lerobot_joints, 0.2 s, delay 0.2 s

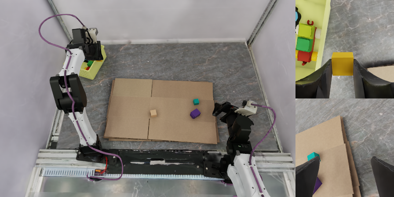R joints 2 34 7 13 3 23, 275 -288 117, 97 -1 -24, -10 -92 -38, 85. L joints 14 113 96 -33 14 7, 498 386 143, 66 -10 -74, -2 -99 11, 31. Camera -166 -6 977, 46 10 -88, 13 -99 -4
{"right_j1.pos": 2.1, "right_j2.pos": 34.3, "right_j3.pos": 6.8, "right_j4.pos": 13.4, "right_j5.pos": 2.6, "right_j6.pos": 23.3, "right_grip.pos": 100, "left_j1.pos": 13.5, "left_j2.pos": 113.2, "left_j3.pos": 96.4, "left_j4.pos": -33.1, "left_j5.pos": 14.3, "left_j6.pos": 7.0, "left_grip.pos": 36}

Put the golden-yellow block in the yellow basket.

{"right_j1.pos": 2.1, "right_j2.pos": 34.3, "right_j3.pos": 6.8, "right_j4.pos": 13.4, "right_j5.pos": 2.6, "right_j6.pos": 23.3, "right_grip.pos": 100, "left_j1.pos": 21.2, "left_j2.pos": 126.5, "left_j3.pos": 117.5, "left_j4.pos": -39.5, "left_j5.pos": 29.5, "left_j6.pos": 20.4, "left_grip.pos": 0}
